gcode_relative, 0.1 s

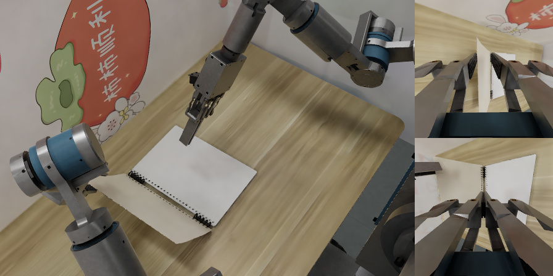R 499 29 176, 17 42 -89, 3 -90 -42, 0. L 584 219 156, 32 -40 -86, 2 -90 43, 31. Camera 93 473 953, 38 -48 -79, -79 -62 0

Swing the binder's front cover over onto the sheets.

T2 G91 G1 X2.3 Y-25.3 Z7.0 A1.0 B0.6 C-0.3 S30.5
